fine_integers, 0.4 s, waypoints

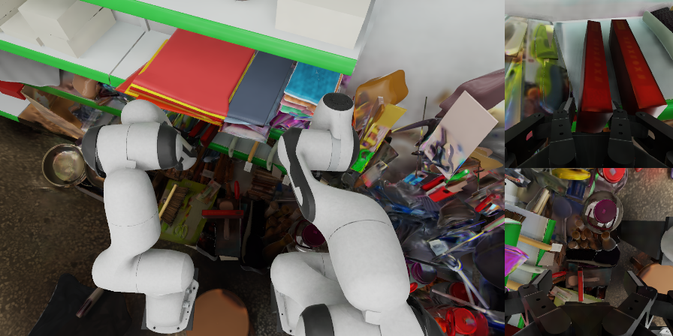R 329 -234 642, -2 1 -100, -100 0 2, 85. L 629 227 366, 73 -37 -57, -45 -89 0, 36. Camera -116 -45 1492, 46 0 -89, 2 -100 1
32868,-23408,64163,22136,-22186,-362,8495,62864,22690,36578,25430,-6088,13242,3563

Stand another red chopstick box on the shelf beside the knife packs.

32869,-23409,64163,22136,-22186,-362,8493,60457,23840,37397,25485,-6098,13210,3559
